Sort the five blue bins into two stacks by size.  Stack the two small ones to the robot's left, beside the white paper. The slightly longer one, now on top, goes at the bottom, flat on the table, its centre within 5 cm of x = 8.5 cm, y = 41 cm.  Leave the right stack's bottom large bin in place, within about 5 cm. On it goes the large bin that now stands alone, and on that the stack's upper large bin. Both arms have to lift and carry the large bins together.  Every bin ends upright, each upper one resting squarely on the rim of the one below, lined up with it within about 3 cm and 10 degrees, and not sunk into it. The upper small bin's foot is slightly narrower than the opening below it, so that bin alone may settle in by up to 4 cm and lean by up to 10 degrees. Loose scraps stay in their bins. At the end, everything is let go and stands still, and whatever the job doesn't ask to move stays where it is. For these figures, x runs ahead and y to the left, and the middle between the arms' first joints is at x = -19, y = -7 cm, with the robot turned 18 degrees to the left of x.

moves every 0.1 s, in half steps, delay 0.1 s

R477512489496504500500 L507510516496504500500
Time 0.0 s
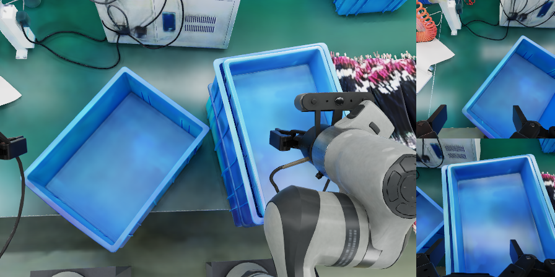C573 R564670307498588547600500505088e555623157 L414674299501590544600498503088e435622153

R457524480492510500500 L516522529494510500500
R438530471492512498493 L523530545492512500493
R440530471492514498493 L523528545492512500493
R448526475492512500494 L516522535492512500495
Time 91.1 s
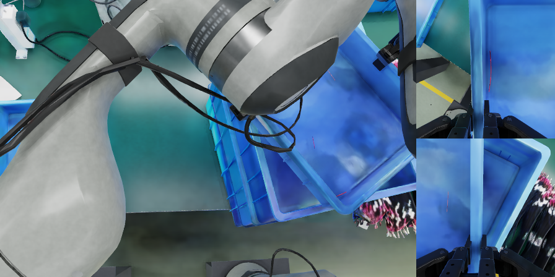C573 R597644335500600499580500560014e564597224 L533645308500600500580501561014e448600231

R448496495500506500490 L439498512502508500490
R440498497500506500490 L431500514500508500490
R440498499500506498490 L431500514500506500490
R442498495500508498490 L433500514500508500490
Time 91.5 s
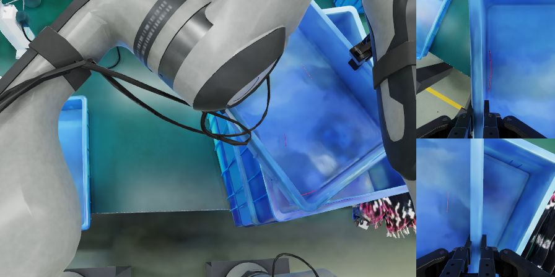C573 R585644335500600499582501557014e564596221 L520645311500600500582500557014e441598225

R442498495502508500490 L435500512500506500490
R440498497502506500490 L433500514500506500490
R440498497502506500490 L433500516502508500490
R440498497500506500490 L431500516502508500490
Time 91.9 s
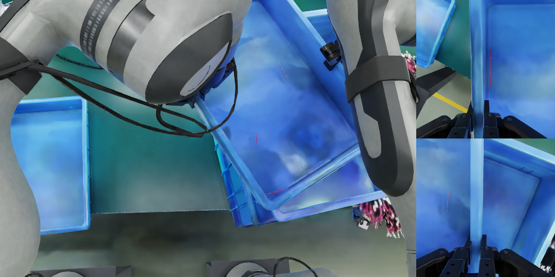C573 R573644334500600500585500553014e564596218 L506646313500600499585500553014e435596221

R438498498500506500490 L431500516502508500490
R438500498500508500490 L431498516500508500490
R440498497500508500490 L433498516500506500490
R440498497502506500490 L433498514502506500490
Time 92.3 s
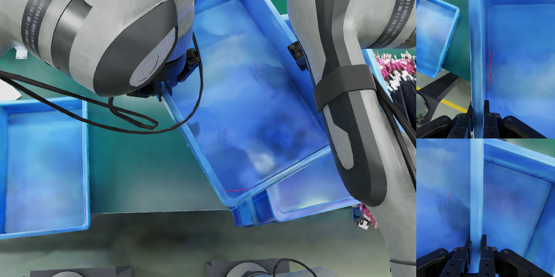C573 R559645333500600499587500548014e562596217 L492646316500600499587500548014e430596217

R438500498502506500490 L431498514502508502490
R438500496500508500490 L431498516502508502490
R438498498500508500490 L431498516500506500490
R436498498500506500490 L431498516502506500490
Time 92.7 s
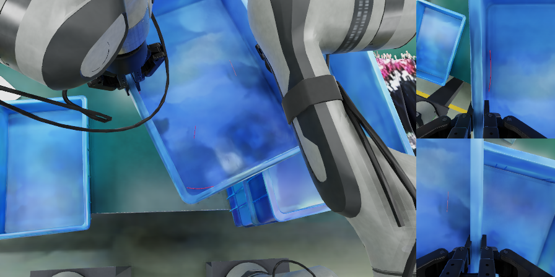C573 R546645332500600500590500544014e561596217 L478646318500600500590500544014e426596214

R436498500500506500490 L431498516502506500490
R438502498500508500490 L431500516502508500490
R438504496500508500490 L433502518502508500490
R438506498500506500490 L431504516502508502490
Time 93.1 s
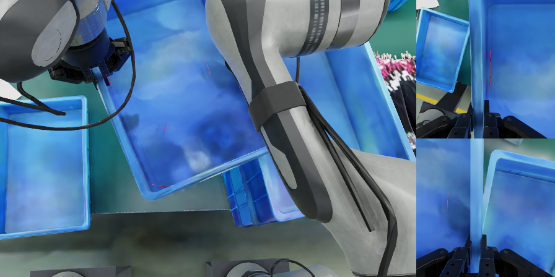C573 R533645331500600500592500540014e559596218 L464647320500600500592500540014e423596211

R436510496500506500490 L431506514502506502490e497500488
R438514494500508500490 L431512514502508502490e499500490
R437514492500508498490 L433514514502508500490
R439518489500506498490 L436518510502506500490
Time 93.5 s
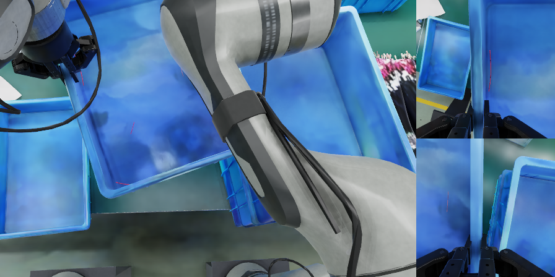C573 R519648330500600500594500535014e557596219 L450649322500600500594500535014e422596209

R437524490500506500490 L434520510502506502490
R439526489500508500490 L434522510502506502490
R441528487500508500490 L438526510502508500490
R443532485500506500490 L438528506502506500490
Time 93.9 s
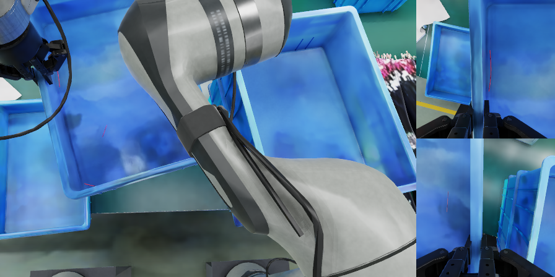C573 R506653328500600500595500531014e555596220 L437655323500600500595500531014e420597207

R445536487500506500490 L440532505502506502490
R447538485500506500490 L444534505502506502490
R449540483500506500490 L444536503502506502490
R449542483500506500490 L446538501502506502490
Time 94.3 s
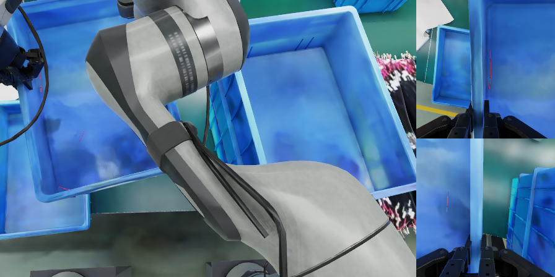C573 R495661325500600500596500527014e553596221 L426662323500600499596500527014e418597205

R451544483500506500490 L448540501502506500490
R453546483 L450542501502506500490
R455546483500506500490 L452542501
R455546483498506500490 L452542501502506502490
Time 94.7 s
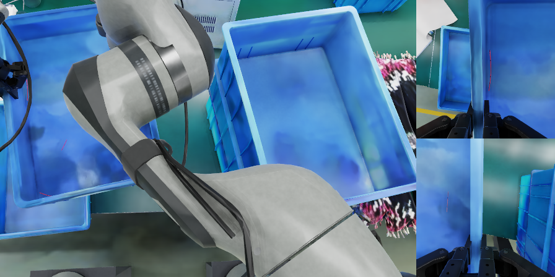C573 R485670321500600500597500523014e551596221 L415672322501600499597500523014e416597203

R455546481498506500490 L452542501502506502490
R455548483500506500490 L452542501502506502490
R455548483 L452544503502506502490
R453548481500506500490 L450544503502506502490
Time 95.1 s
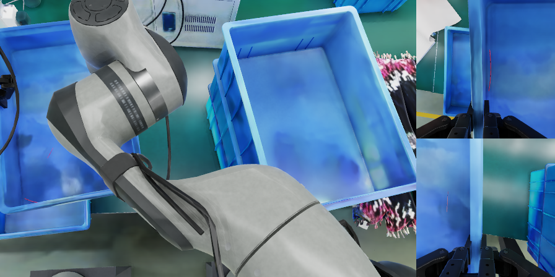C573 R476680317500600500598500520014e549596224 L406682320500600499598500520014e415598203

R455546483 L452542503
R453546483500506500490 L450542501502506500490
R455546481500506500490 L452542503502506500490
R453548481500506500490 L450544503
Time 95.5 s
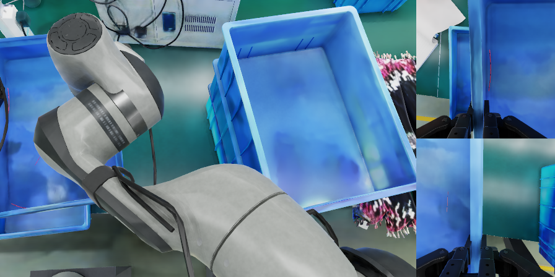C573 R466690313500600500599500516014e545597226 L397692319501600499599499516014e414598204

R455548483498506500490 L452544503502504502490
R455546483498506500490 L452544505502506502490
R455546483500506500490 L452542503502506502490
R453548483 L450544503502506502490
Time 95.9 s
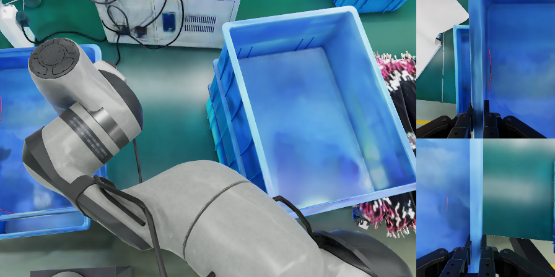C573 R457700310500600500599500512014e541598231 L388702318501600499599499513014e414597208

R453546481500506500490 L450544503502506502490
R453546483 L450544503
R453546485500506498490 L452544505502504502490
R453546483 L450544505502506502490
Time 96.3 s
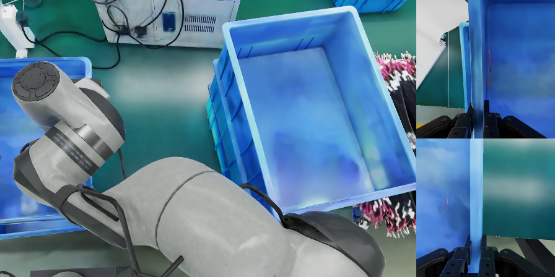C573 R447710306499600500600501509014e535600236 L379712316500600499600500509014e415597213

R455546481500506498490 L452544503
R459550484 L456546505502504500490
R461554486500506500490 L458550506502504500490
R463554486 L460550506
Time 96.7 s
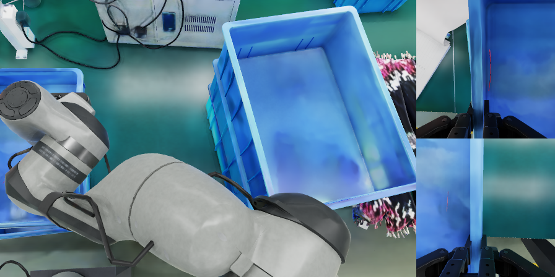C573 R438720302500600500600500506014e529603241 L370722315501600499600499506014e416597222

R469558490 L466554506502504502490
R476560493500504498490 L472556508
R478560493 L475556509
R486536497 L480534509
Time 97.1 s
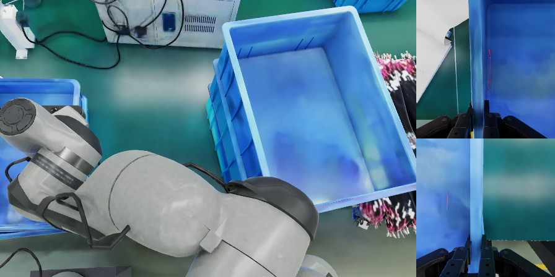C573 R432733300500600500600500504014e522607246 L365734314501600499600499504014e420599234

R494526500 L489524511
R498524500 L493522510
R496534496 L490530509502502502490
R496530498 L491524511
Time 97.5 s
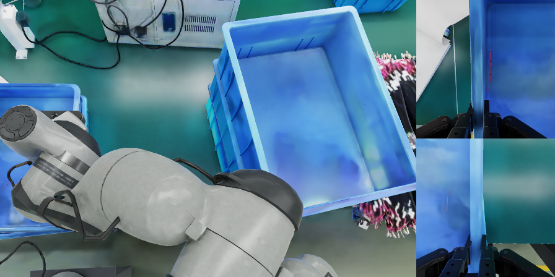C573 R431739300500600500600500503014e519610249 L364741314501600500600499504014e422602242

R498518500 L493514510
R498514498 L493510510
R498516498 L493510510
R498516498 L493510510
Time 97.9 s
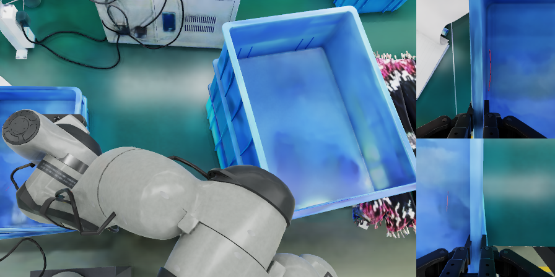C573 R431744299500600500600500503014e517612250 L363745314501600500600499504014e422603246

R498516498 L493510510
R498514498 L493508510
R498508500 L493504510
L493498510
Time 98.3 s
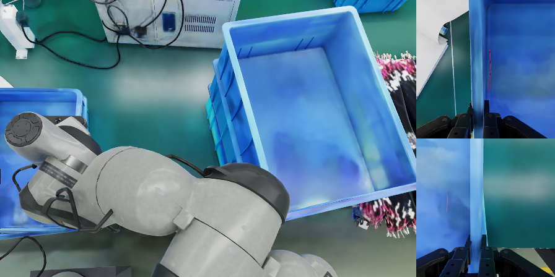C573 R431746299500600500600500503014e516613251 L363748314501600500600499504014e423604249

L493494510e492500498
L493496510e492500498
L492494508
L494496506
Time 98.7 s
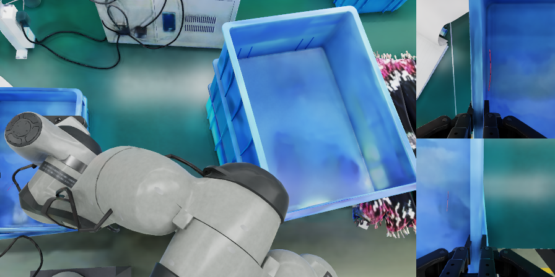C573 R430746300500600501600500503014e516613251 L363748314501600500600499503014e422605249

R504502496 L496498504
R502502496 L496498504
R502502496 L496498502
R504502498 L496498502
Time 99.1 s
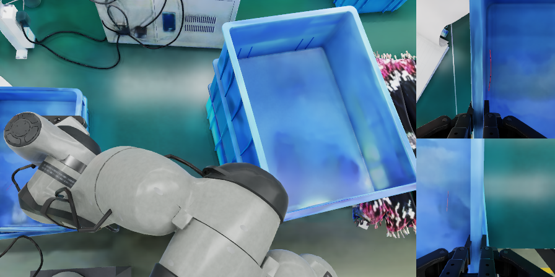C573 R430746300500600501600500503014e516613251 L363748315500600500600499503014e422605249

R504502498 L496498502
R504500498 L498498502
R506512498 L500510502
R508520498 L500518500
R508524498 L500522500
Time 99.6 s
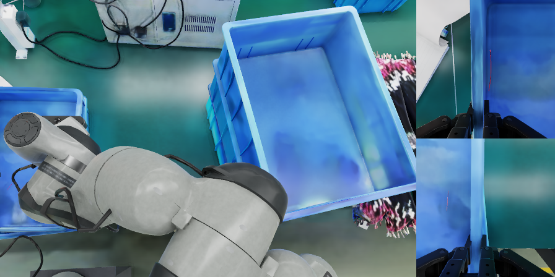C573 R430747299500600500600500503014e516613251 L363749315500600500600500503014e422605249

R506520498 L498518502
R504516498 L498514502
R504514498 L496512502
R504512500 L496510502
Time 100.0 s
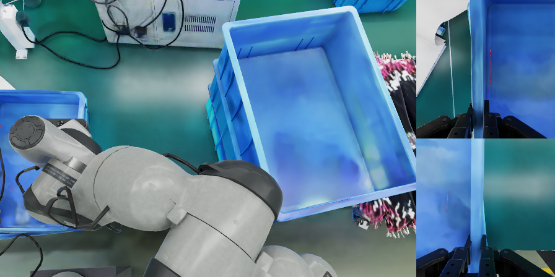C573 R431751299500600500600500503014e515615252 L363752314500600500600500503014e422606252

R504510500 L496508504
R504510500 L496508504
R502512500 L496510502
R504508500 L496504502
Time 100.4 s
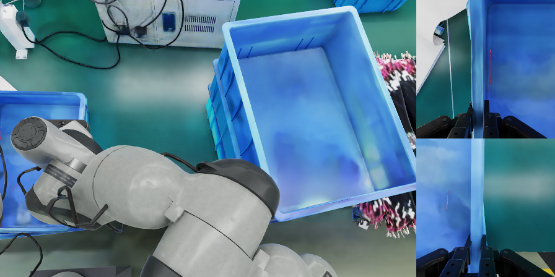C573 R431753299500600500600500503014e514615253 L364754314500600500600500503014e422607254

R502504500 L496502502
R502504498 L496500502
R502504498 L496500502
R504504498 L496500502
R504504498 L496500502
R504504498 L496500502
R502504498 L496500502
R502504498500500500530 L496500502500500500530
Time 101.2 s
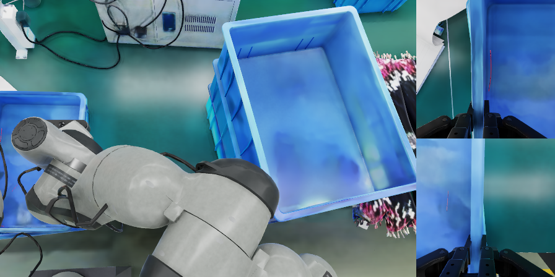C573 R431753299500600500600500503014e514616253 L364755315500600500600500503014e422607254

R504504498500500500530 L496500502500500500530
R504504500500500500530 L496500502500500500530
R496498506500502502522 L506508492498502498520
R494496504500502502513 L506506494498502500510
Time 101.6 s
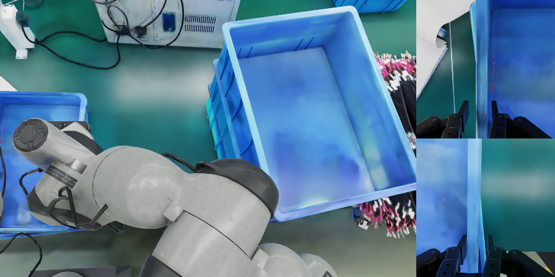C573 R432754299501600500600499503035e514616253 L363754315500600500600500503039e422607254

R496500500
hold
hold
hold
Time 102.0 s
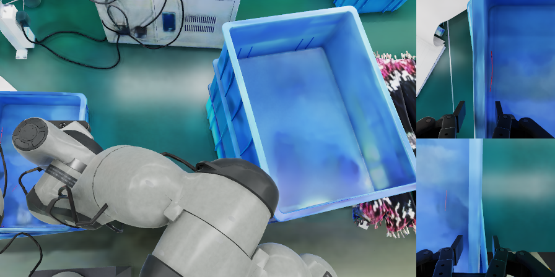C573 R431754299501600500600499503044e514616253 L363755315500600500600500503044e422608254

hold
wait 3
R500458500 L500458500
R500418500 L500418500
R504384498 L502386500
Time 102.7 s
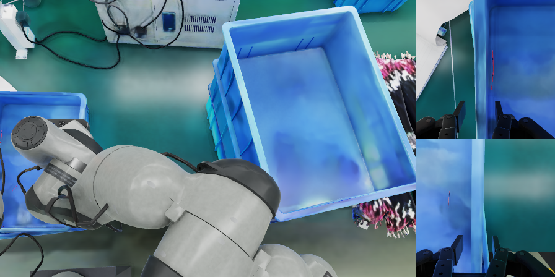C573 R431749299500600500600500502044e515614252 L363750315499600500600501503044e422606251

R506390496 L500390494
R504444498 L502440496
R504486500 L504482500
R502510498 L502510500
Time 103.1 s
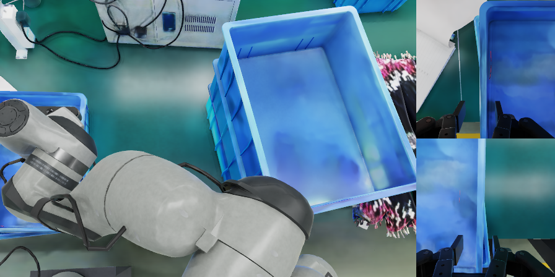C573 R431731299500600500600500502044e522608246 L363732315500600500600500503044e419599234

L500504504
R502496500
hold
hold
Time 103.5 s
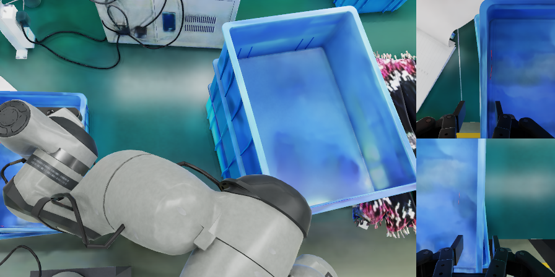C573 R431732299500600500600500502044e521608246 L363733315499600500600501503044e420600235

hold
hold
hold
hold
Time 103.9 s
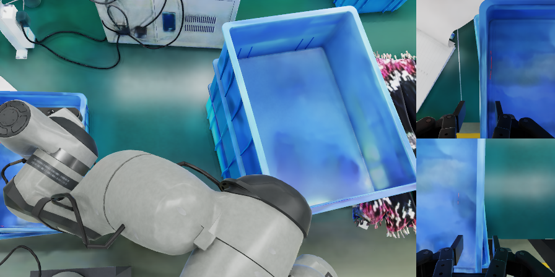C573 R431732299500600500600500502044e521608246 L363733315500600500600500503044e420600235

hold
hold
hold
hold
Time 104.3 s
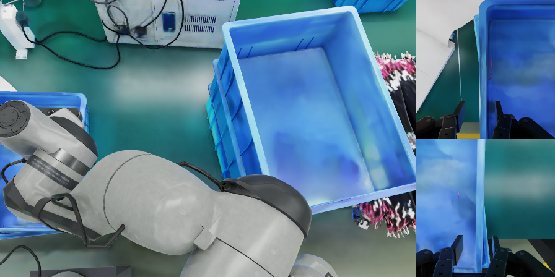C573 R431732299500600500600500502044e521608246 L363733315500600500600500503044e420600235

hold
hold
hold
hold
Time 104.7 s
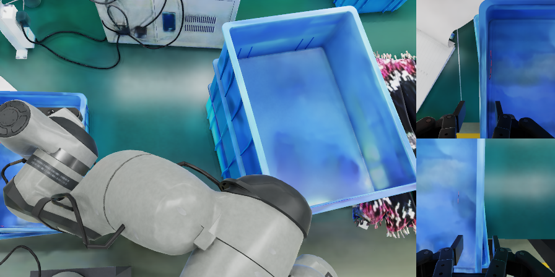C573 R431732299500600500600500502044e521608246 L363733315500600500600500503044e420600235

done
